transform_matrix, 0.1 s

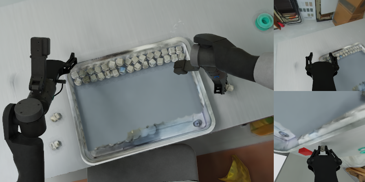R 369 -284 42, -12 -38 -92, 96 -30 0, 20. L 462 221 200, 79 -13 -60, -17 -99 -1, 72. Camera 127 22 1134, 22 -2 -98, -8 -100 0
right matrix: 0.270 0.955 -0.122 0.369 0.875 -0.296 -0.383 -0.284 -0.402 -0.003 -0.916 0.042; gripper: 0.020
left matrix: 0.593 -0.170 0.787 0.462 -0.108 -0.985 -0.131 0.221 0.798 -0.007 -0.603 0.200; gripper: 0.072

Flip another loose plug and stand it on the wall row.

right matrix: 0.283 0.955 -0.084 0.381 0.913 -0.296 -0.281 -0.259 -0.294 0.003 -0.956 0.091; gripper: 0.000
